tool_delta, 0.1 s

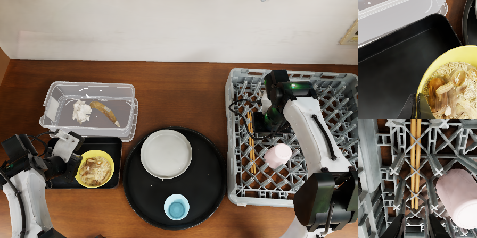R 269 758 324, 1 100 1, 100 -1 -6, 22. L -310 774 245, 27 83 48, 90 -3 -44, 4. Camera 913, 0 90 44, 100 0 0

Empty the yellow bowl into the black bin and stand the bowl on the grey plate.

R500500500500500500501 L499459493504497508496
